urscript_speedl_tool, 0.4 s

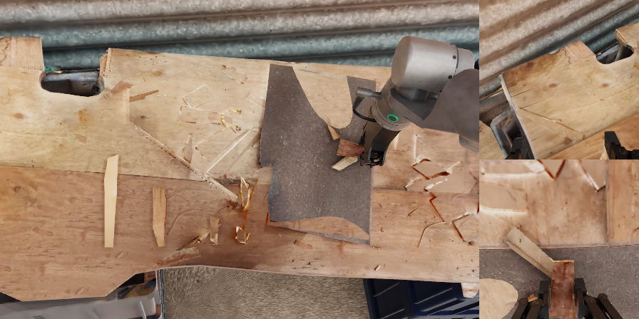R 272 809 365, 0 100 4, -13 4 -99, 22. L -424 648 302, 33 57 76, 92 -1 -39, 72. Camera 845, 9 92 39, 100 -10 0

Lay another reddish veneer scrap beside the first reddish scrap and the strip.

speedl(in_tool([-0.070, 0.043, -0.019, -0.02, 0.02, 0.50]), a=5) # right
rq_move(189) # right
speedl(in_tool([0.000, 0.000, 0.000, 0.00, 0.00, 0.00]), a=5) # left
rq_move(0) # left
